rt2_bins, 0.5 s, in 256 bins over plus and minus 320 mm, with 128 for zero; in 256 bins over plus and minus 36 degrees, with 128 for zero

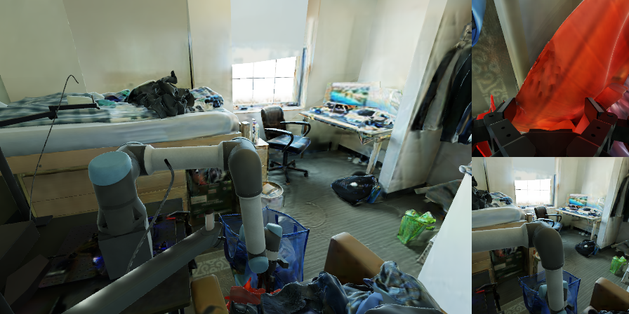R -134 -496 484, -35 36 -86, -91 10 41, 85. Camera -711 -129 1434, 85 -35 -39, -38 -93 0

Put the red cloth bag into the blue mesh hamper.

0 127 129 126 128 128 128 1
